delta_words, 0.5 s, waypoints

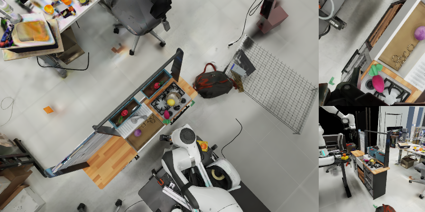R 68 1104 -7, -15 99 -6, -98 -14 16, 90. Camera 1499, 0 98 18, 100 0 0

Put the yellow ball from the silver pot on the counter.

R right 31 down 115 away 176 cw 25 tipright 6
